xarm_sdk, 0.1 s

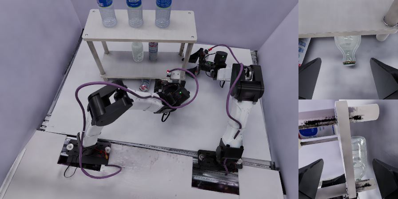R 485 -139 68, 40 89 -20, -10 -18 -98, 88. L 336 -46 63, 92 4 -38, 3 -100 -4, 88. Camera -138 25 828, 46 2 -89, 8 -100 2
right.set_servo_cartesian([484.7, -139.5, 67.8, -101.8, 1.1, -24.1])
right.set_gripper_position(850)
left.set_servo_cartesian([336.3, -46.3, 63.0, -174.2, -67.6, -3.6])
left.set_gripper_position(850)

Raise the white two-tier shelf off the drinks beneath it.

right.set_servo_cartesian([485.3, -123.9, 73.2, -100.6, 0.9, -20.7])
left.set_servo_cartesian([349.2, -48.3, 71.6, -177.7, -69.9, 2.0])
